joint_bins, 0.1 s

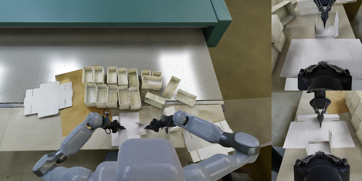R joints 19 21 -83 110 43 -9 -38, 348 -95 39, -1 67 -74, 100 2 1, 0. L joints 41 -42 11 -106 -4 28 60, 356 53 10, 3 -67 -74, -100 -3 -1, 0. Camera 21 2 1242, 47 -3 -88, -2 -100 2

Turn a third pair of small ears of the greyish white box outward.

126 128 127 126 127 130 129 0 128 128 128 128 128 128 128 0
